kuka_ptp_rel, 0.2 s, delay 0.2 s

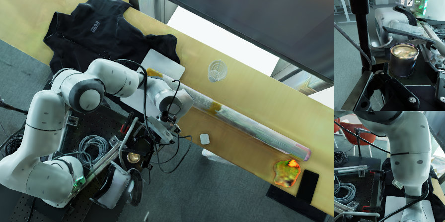R joints 13 69 -44 -103 17 85 -37, 232 -232 74, -93 22 -30, 23 97 0, 72. Camera 289 -334 1480, 12 6 -99, 49 -87 1

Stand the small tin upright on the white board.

PTP_REL {A1 0.23, A2 -0.13, A3 0.08, A4 -0.99, A5 0.10, A6 0.77, A7 -0.09}
GRIP(72.9)
